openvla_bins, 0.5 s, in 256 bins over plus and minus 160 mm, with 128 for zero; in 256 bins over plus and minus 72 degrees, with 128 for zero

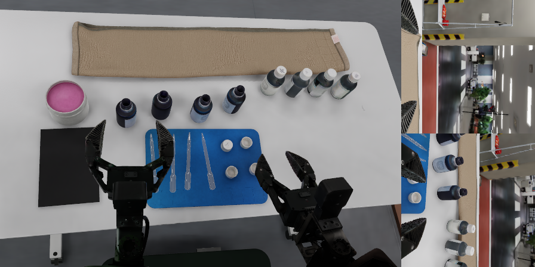R 163 48 800, -24 -68 70, 97 -8 25, 56. L -133 -38 694, -6 -91 41, 98 1 19, 94. Camera 855, 18 -37 -91

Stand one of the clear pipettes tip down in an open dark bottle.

49 176 160 100 132 119 67 128 128 128 128 128 128 255
